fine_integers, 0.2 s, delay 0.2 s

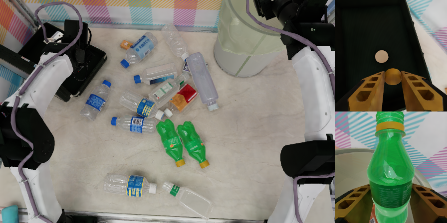R 674 -272 290, 93 6 -36, 24 -84 49, 58. L 560 347 54, 42 41 -81, 79 -60 10, 30. Camera 157 -6 753, 30 1 -95, 5 -100 0
67410,-27169,28982,22784,7173,15879,5815,56049,34709,5446,-25173,-12934,-8668,2952

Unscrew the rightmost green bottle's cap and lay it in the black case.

67586,-27353,30147,22445,6975,16195,5051,56262,35206,4132,-24768,-12978,-8434,2302
